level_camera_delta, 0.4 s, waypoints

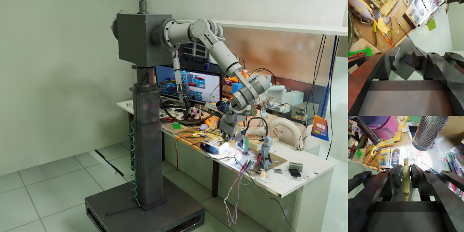R 314 755 1680, 8 77 63, 75 37 -55, 17. L 52 638 2065, 13 87 -47, -7 -46 -88, 26. Base. Camera 907, 0 34 94, 100 0 0

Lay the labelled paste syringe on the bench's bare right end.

R564454398481480475493 L500500500500500500499 B500500500
